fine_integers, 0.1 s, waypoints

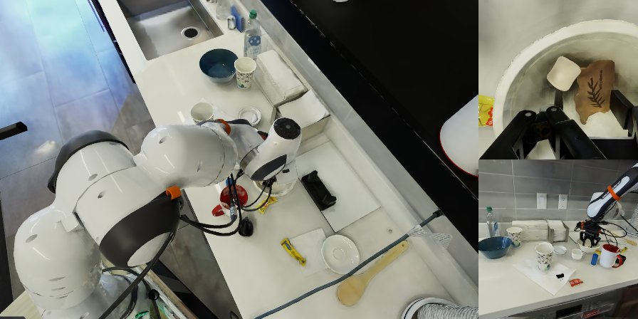R 594 -102 20, 2 2 -100, 98 18 2, 49. Camera 224 -262 927, 34 29 -89, 65 -76 0
59437,-10220,1966,-20145,-24072,-414,4886

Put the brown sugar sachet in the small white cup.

60371,-10679,1323,-20289,-24279,-403,4861
